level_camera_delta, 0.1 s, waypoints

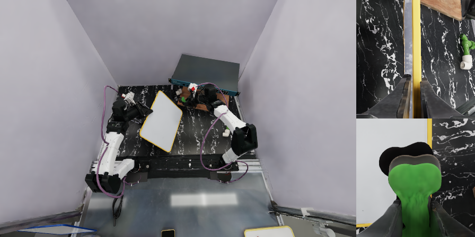R 44 718 536, -91 29 31, 32 -1 95, 23. L -179 679 444, 57 34 75, 68 -71 -20, 6. Camera 965, -1 87 49, 100 1 0

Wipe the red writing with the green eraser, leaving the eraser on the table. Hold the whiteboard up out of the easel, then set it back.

R533499475499493498477 L498501500499498501494
